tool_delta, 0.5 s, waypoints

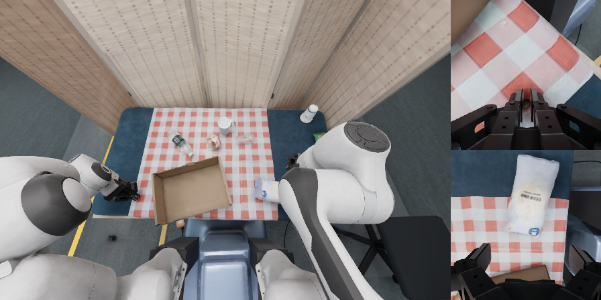R 232 553 122, -1 100 -1, -2 -1 -100, 85. L -487 848 101, 35 88 -32, -68 0 -74, 8. Camera 873, -1 91 40, 100 1 0

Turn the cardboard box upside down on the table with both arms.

R451476533 L506500489499500500523
